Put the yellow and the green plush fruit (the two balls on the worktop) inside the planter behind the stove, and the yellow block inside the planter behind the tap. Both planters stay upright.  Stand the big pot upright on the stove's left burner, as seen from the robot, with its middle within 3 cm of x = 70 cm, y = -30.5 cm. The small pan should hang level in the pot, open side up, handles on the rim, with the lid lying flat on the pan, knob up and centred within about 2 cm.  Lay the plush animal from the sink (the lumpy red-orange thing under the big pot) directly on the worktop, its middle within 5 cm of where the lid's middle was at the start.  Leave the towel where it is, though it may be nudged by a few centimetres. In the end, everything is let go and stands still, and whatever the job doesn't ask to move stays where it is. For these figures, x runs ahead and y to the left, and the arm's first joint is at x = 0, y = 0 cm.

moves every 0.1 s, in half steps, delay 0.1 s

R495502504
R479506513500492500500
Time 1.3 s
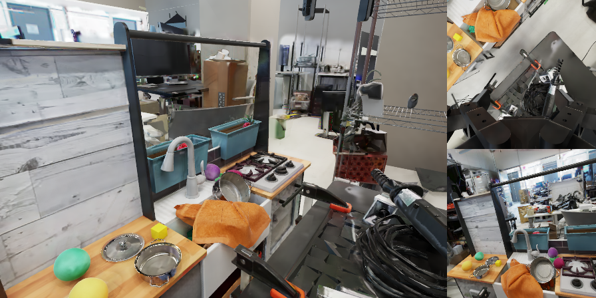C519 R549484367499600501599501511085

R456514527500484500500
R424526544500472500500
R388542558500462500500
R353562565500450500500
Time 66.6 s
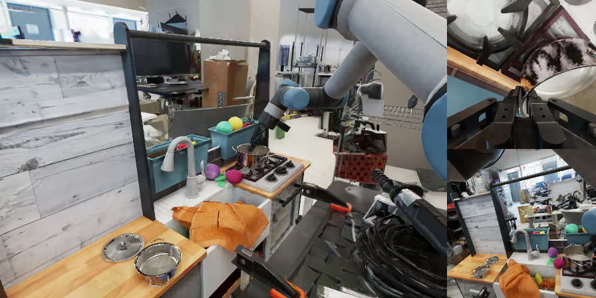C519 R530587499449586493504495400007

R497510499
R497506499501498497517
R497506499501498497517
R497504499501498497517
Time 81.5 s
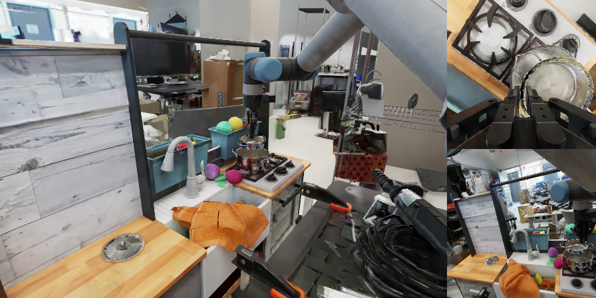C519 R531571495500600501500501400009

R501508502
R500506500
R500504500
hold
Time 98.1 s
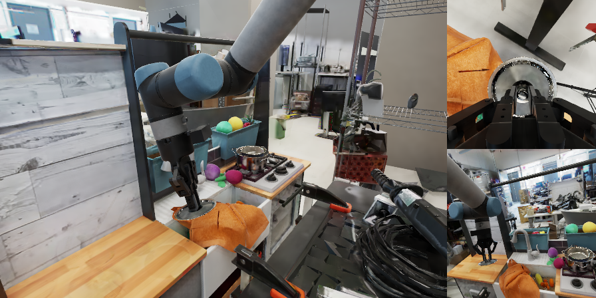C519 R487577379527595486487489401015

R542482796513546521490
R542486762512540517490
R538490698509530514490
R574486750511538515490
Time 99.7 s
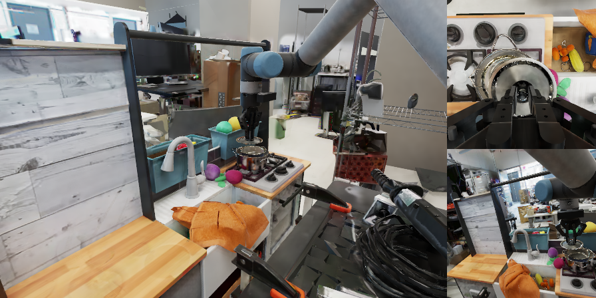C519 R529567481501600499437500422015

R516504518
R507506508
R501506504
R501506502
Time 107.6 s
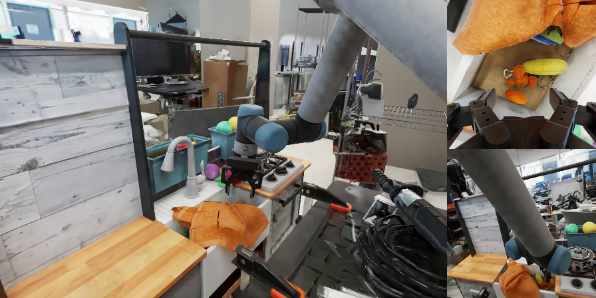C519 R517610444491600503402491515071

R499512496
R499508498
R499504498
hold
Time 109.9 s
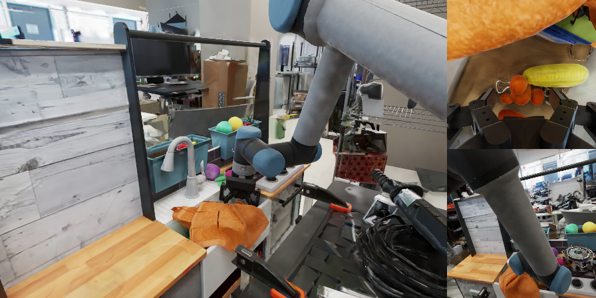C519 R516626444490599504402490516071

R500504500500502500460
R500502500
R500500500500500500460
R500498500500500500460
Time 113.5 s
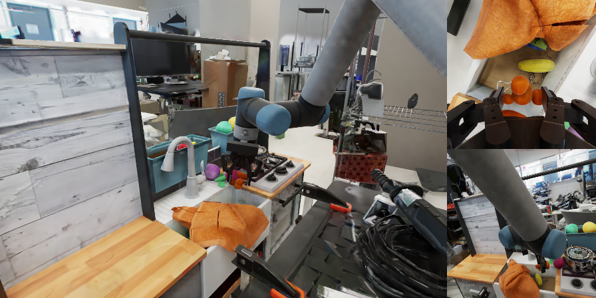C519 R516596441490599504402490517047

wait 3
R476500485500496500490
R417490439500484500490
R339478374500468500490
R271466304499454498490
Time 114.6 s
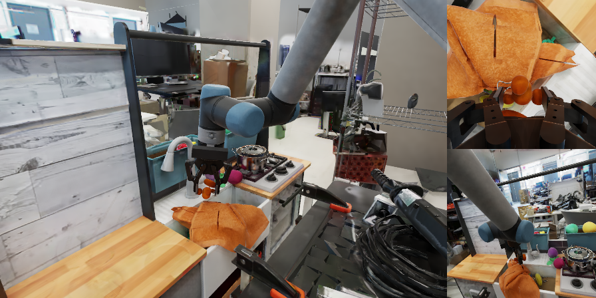C519 R488592417490599502401490496047

R379474348500472500490
R413480388500478500490
R442486426500486500490
R468492460500492500490
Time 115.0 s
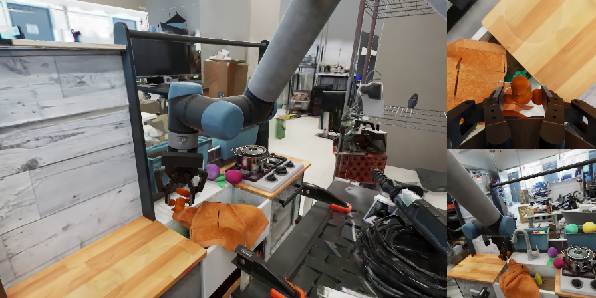C519 R473589399490600500402490484047

R484494482
R492496494
R496496499
R496496501
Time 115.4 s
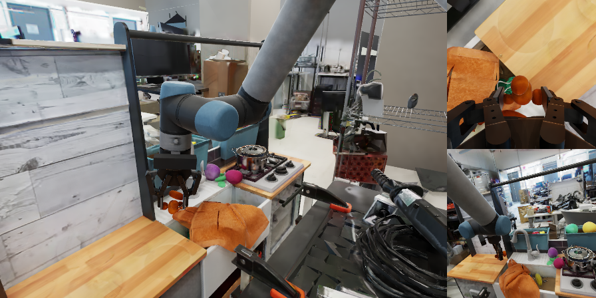C519 R470588395490600500402490482047

hold
hold
hold
hold
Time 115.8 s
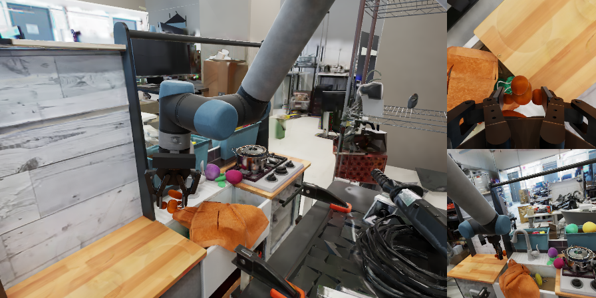C519 R470588395490600500402490482047

R463504485500496500490
R381508440500484500490
R303514388500474500490
R322516394500476500490
R330516385500476500490
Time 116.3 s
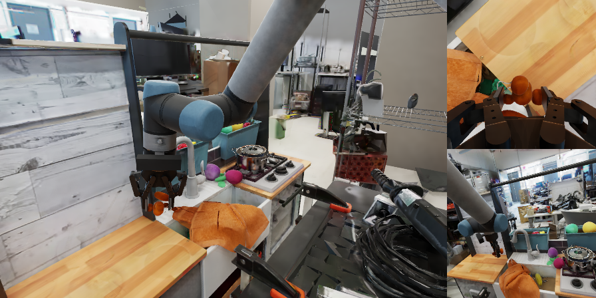C519 R458588390490599500403490477047

R388514415500484500490
R431514443500490500490
R463512466499494498490
R484512482
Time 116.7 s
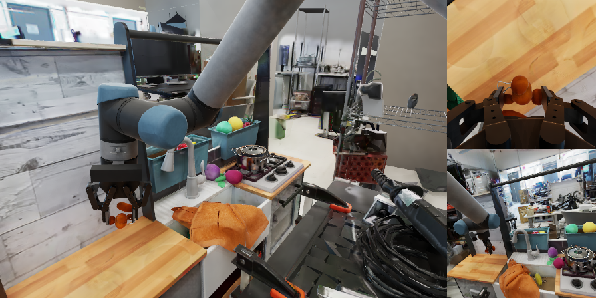C519 R442588379489599499405489469047

R495512491
R500512494
R503510497
R503508497
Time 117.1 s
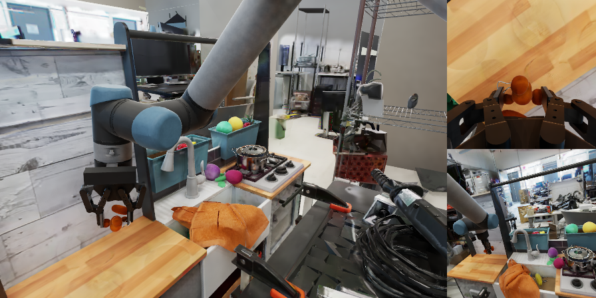C519 R440589378490599499406490468047

R504504499
hold
hold
R501510502
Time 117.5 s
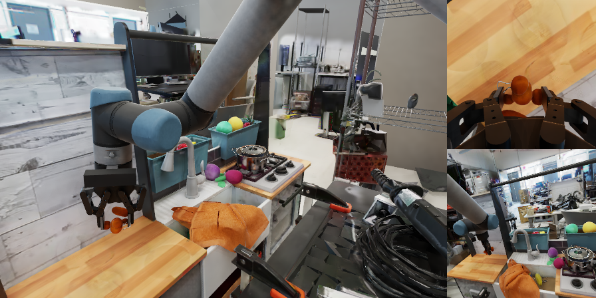C519 R440590377490600499406490468047

R501520502
R501530502
R501536502
R499538503
R499540503
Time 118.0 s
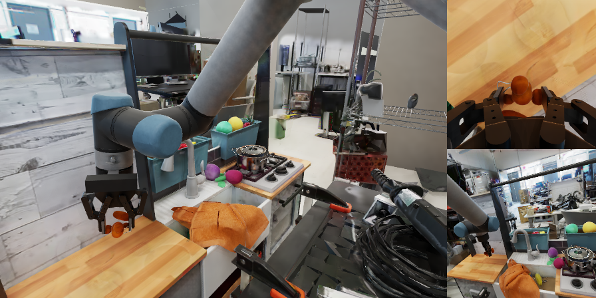C519 R441593377490600499406490468047

R499540503
R497540503
R497540503
R497542503
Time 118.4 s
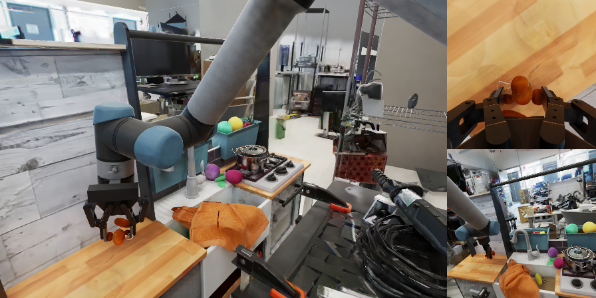C519 R441598377490600499406491468047

R497532503
R497522503
R497514503
R499506503
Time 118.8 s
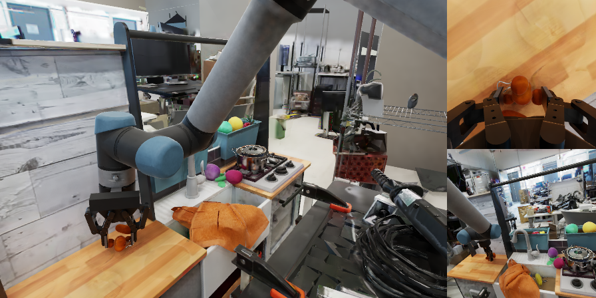C519 R441603377490600499406491468047

R499504503501500502525
R499500503501500502525
R499498503501500502525
R501498502500500500525
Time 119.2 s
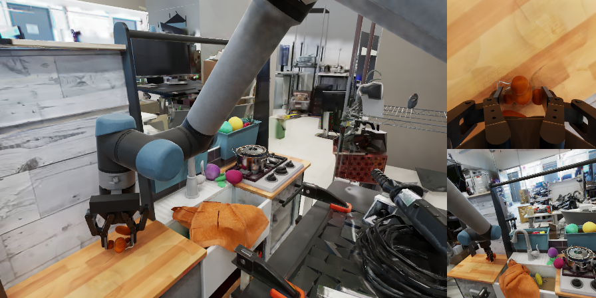C519 R440604377490599499406490468047

R503486501500500500525
R504476501500500500510
R506466500
R504456501
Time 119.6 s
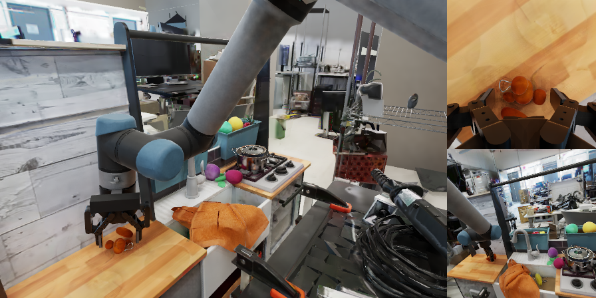C519 R440603377490599499406490468072

R504450501
R503446501
R501446502500500500506
R501444502500500500506
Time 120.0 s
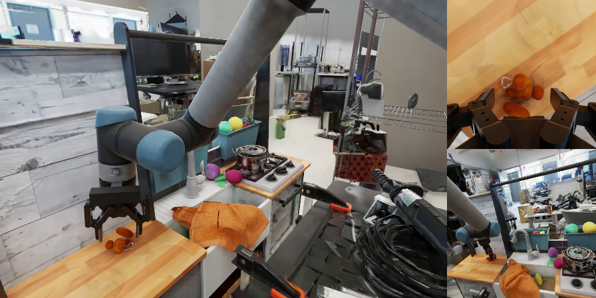C519 R441599377490599499406490468073

R501444502500500500509
R500444500500500500509
R500444500500500500508
R500444500500500500506
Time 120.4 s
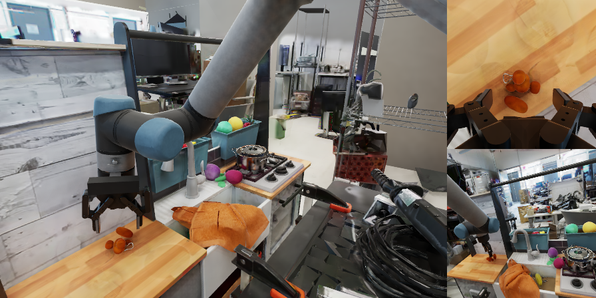C519 R441593377490599499406490468080

R500456500
R500466500
R500476500
R500484500
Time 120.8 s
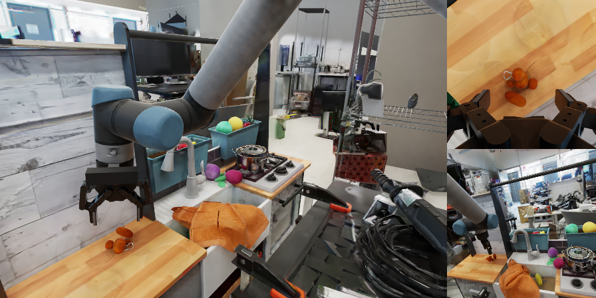C519 R441588377490600499406490468085

R500488500
R498494501
hold
hold
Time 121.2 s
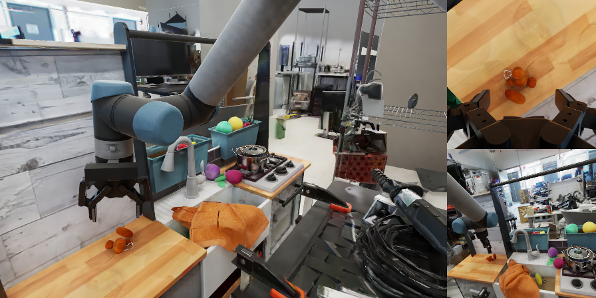C519 R441586377490599499406490468085

hold
hold
hold
hold
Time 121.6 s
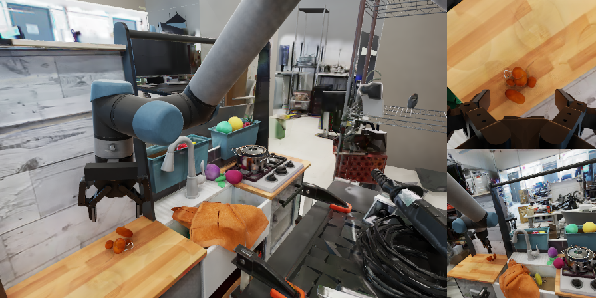C519 R441586378490599499406490468085

hold
hold
R502504499
R502504499
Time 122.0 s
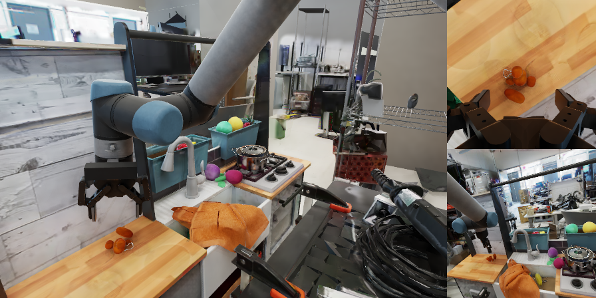C519 R441586378490599499406490468085

hold
hold
hold
hold
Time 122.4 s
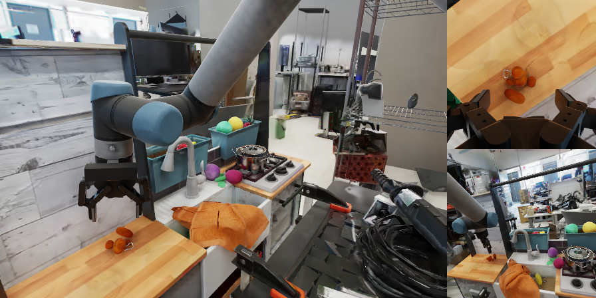C519 R441587378490599499406490468085

done
